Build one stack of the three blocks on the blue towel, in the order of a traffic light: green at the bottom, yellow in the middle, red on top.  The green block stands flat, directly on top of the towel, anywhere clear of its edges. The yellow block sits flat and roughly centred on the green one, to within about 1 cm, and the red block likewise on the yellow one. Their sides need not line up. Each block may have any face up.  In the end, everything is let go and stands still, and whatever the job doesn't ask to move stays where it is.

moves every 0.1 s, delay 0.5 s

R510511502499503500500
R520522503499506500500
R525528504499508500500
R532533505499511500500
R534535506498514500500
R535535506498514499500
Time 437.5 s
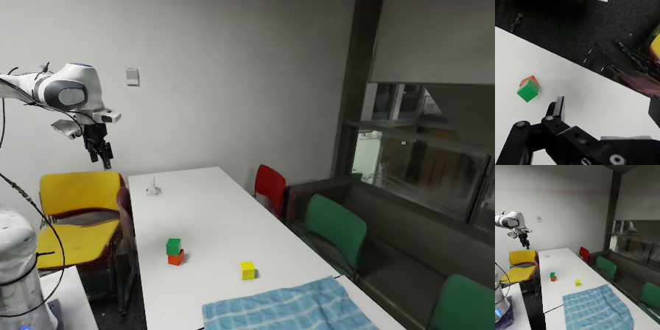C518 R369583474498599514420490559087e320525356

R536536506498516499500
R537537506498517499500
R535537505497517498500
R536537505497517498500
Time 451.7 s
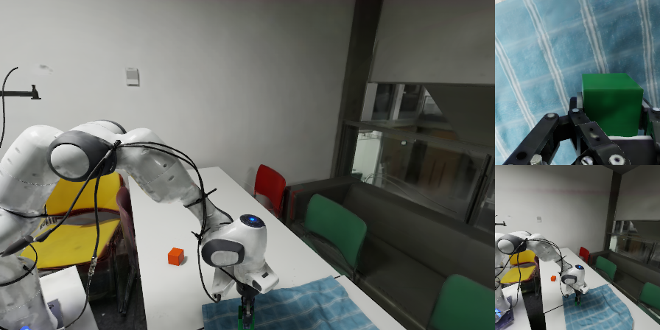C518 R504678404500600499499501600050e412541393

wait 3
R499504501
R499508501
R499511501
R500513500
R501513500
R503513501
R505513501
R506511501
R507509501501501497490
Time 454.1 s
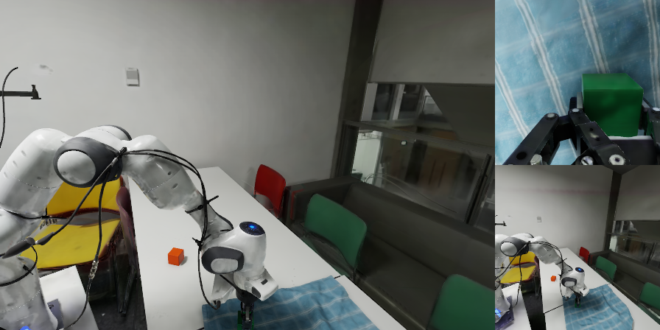C518 R504684405500600500499500600050e414544394

R499499499500500500537
R499498500500500500537
R499497500500500500529
R499485500500500500519
R499474500500500500509
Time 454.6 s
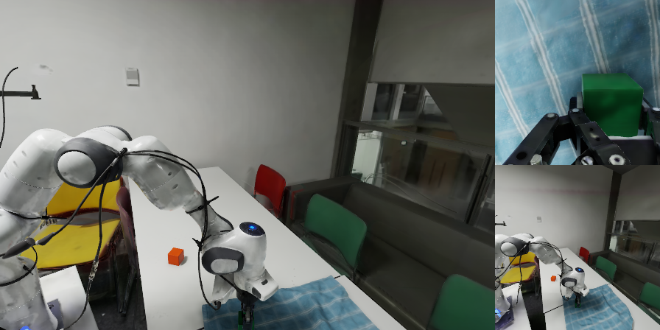C518 R504684404500600500499500600050e414544394

R498462505
R495454508
R490458522499499502500
R487465534499498503500
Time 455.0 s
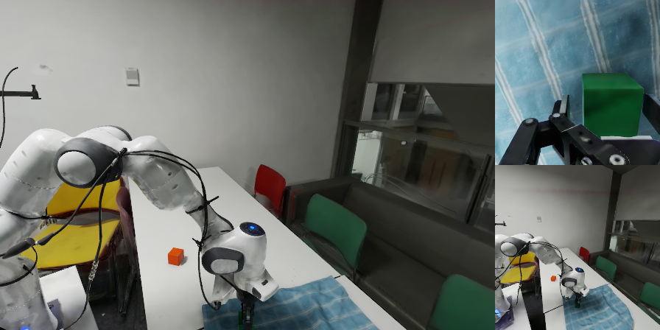C518 R504684404500600500499500600083e414544393

R486474540499498503500
R486483545498498503500
R487489545498497503500
R489493543498497503500
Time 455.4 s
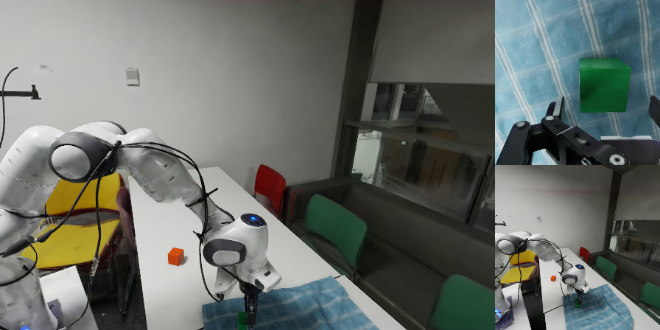C518 R507675406503600501499499600088e411541394

R491495543498497503500
R493496543497497503500
R495498542497497503500
R496501543497497503500
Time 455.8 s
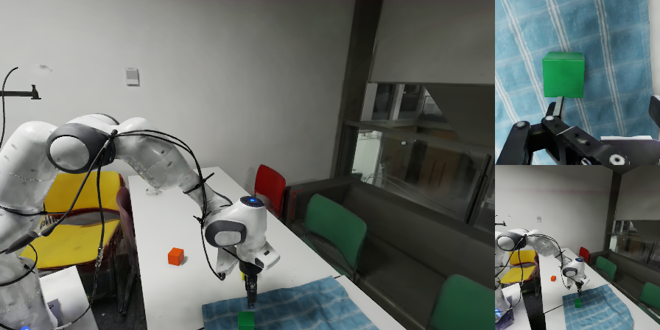C518 R506668418503600502494499600088e408537397

R497503543496497503500
R498504541496498502500
R499506541496498502500
R499508538495498502500
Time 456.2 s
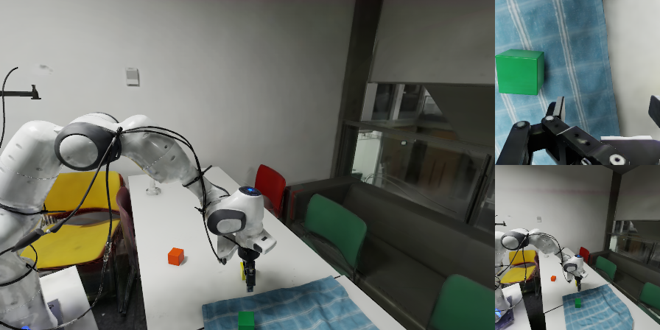C518 R505666432503600503489498599088e408538402

R499509533495498502500
R500508526495499502500
R501509520495500501500
R501509514495501501500
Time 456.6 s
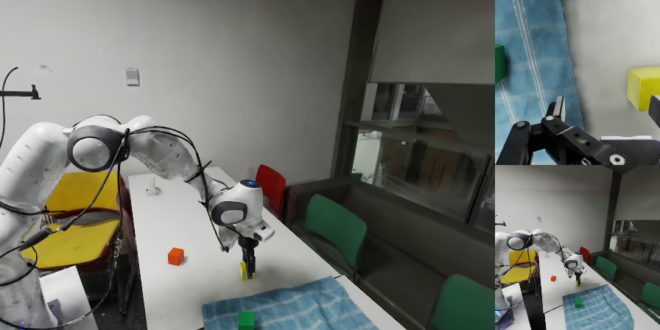C518 R504666447502600504484497599088e408540406

R500509511495501501500
R499508508495502501500
R499506505495502501500
R499507503495502501500
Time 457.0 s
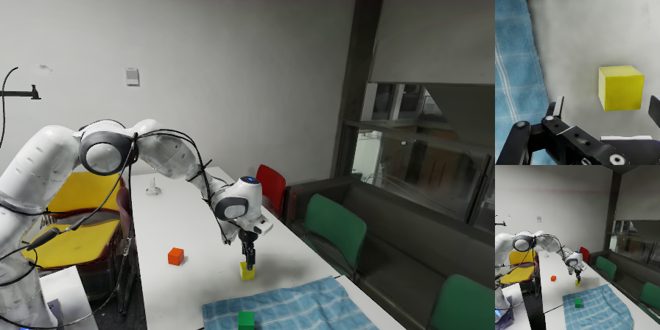C518 R504668458501600504481497598088e410544411

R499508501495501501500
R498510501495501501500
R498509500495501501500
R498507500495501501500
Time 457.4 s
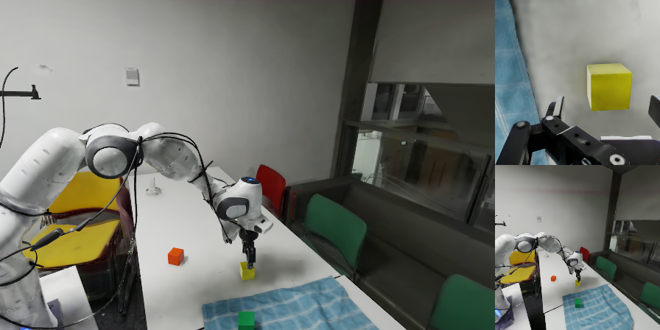C518 R505670462501600504481497598088e411547413

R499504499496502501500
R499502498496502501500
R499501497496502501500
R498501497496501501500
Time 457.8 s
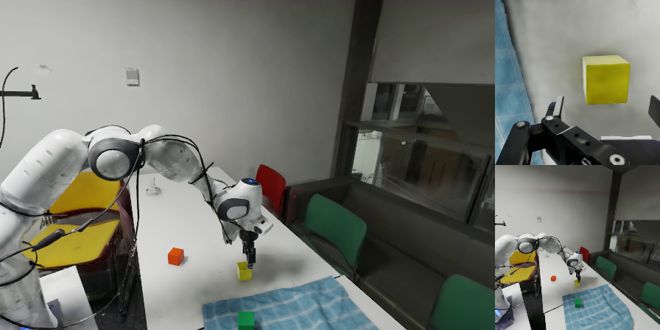C518 R505672464501600504481497598088e412548414

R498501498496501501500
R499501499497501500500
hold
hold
